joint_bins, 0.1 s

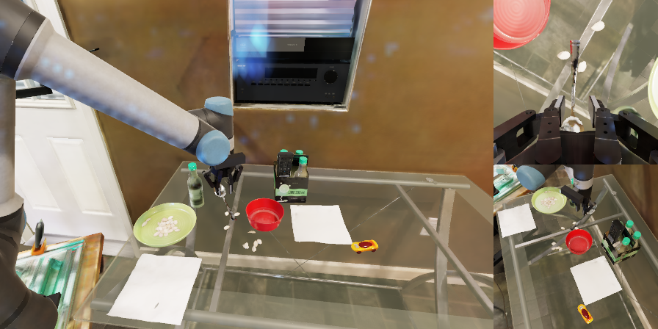R joints -170 -68 109 230 -90 99, 523 228 73, 0 0 -100, -100 -2 0, 30. Camera 342 -405 549, 33 80 -50, 92 -39 -1

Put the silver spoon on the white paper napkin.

128 128 128 128 128 128 90
